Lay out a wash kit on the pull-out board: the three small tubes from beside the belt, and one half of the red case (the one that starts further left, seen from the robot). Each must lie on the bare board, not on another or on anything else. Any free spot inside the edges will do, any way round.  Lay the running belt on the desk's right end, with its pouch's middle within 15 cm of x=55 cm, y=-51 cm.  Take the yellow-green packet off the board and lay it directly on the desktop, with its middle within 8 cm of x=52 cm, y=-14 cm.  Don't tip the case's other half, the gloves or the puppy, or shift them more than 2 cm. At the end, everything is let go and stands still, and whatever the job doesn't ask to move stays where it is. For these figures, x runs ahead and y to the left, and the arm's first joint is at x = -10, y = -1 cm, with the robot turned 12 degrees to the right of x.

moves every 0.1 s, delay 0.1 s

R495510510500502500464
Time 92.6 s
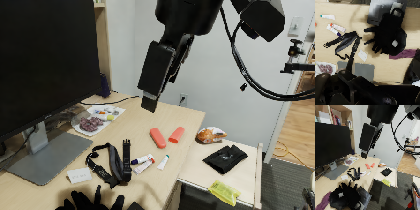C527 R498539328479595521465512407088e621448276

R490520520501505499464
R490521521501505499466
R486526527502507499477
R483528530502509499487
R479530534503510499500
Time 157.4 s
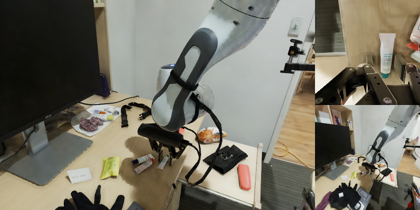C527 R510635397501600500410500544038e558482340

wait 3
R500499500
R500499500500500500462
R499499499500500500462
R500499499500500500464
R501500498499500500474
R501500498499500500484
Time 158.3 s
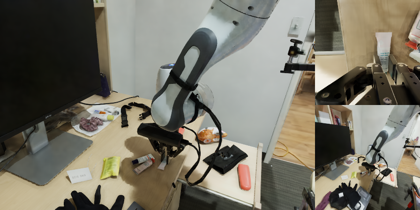C527 R510635397501600501410500543016e558482340

R501500498499500500484
R501500498499500500484
R501500498
R501500498
R501500498
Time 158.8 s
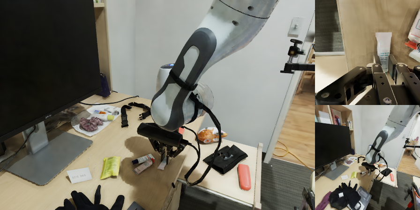C527 R510635397500600501410500544016e558482340

R501500498
R501493498
R501485498
R501472498
R500459499
R501453499
R502453498
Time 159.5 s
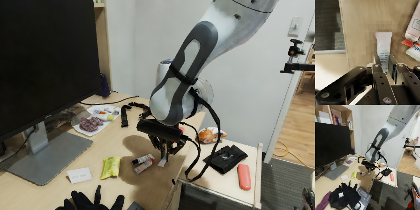C527 R510630397501600500410501544016e559480338

R504465497
R504478497
R504488497
R504493498
R503494499
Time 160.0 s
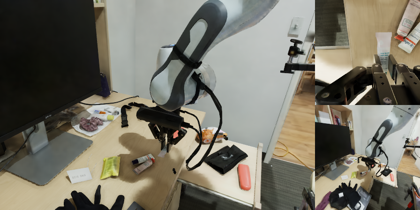C527 R510622397501600500410501544016e563474335

R502494500
R502493501
R501494500
R501496500
hold
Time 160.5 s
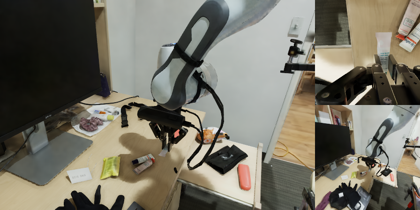C527 R510620397501600500410501544016e563473334

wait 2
R499502501
R499501501
R499501501
R499501501
R499501501
R499501501
R499501501
R499501501
R499501501
R499501501
R499501501
R499501501
R499501501
R511501500
R524502499
R538501498
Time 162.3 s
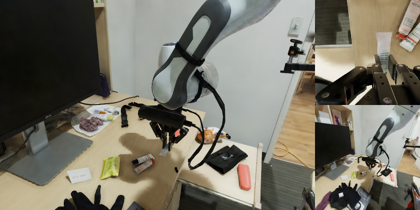C527 R511620397501600501410500543016e564472334

R548499496
R544495495
R545493493
R546491492
R549492491500499501490
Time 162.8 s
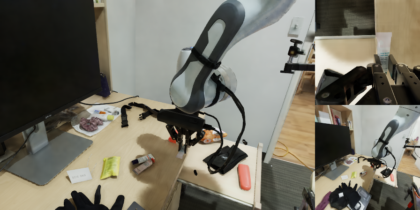C527 R528622397502600501410501544016e568469335

R537492492
R537492491
R539492491
R545492491
R536492493
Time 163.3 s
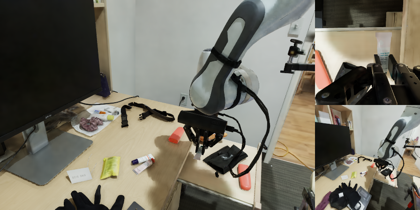C527 R543622396502600501410501543016e574466335

R537493493500499501490
R539494493
R544496493
R534495494
R532504494
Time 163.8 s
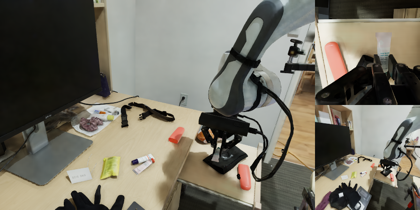C527 R558623395502600501409501543016e580464336

R530513494
R531521493500499502490
R524534495
R515544497
R506546498
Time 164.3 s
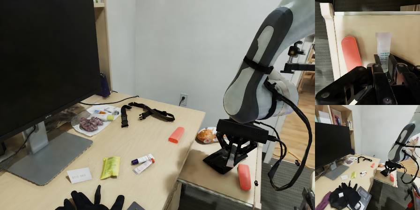C527 R569629394501600502409500542016e582467341

R499546499
R495541503
R494536505
R494527506
R495523505
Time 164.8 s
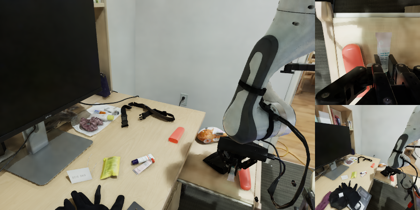C527 R570642392502600501409501542016e580476349

R495519505
R495517504
R495516504
R495513503
R495512503
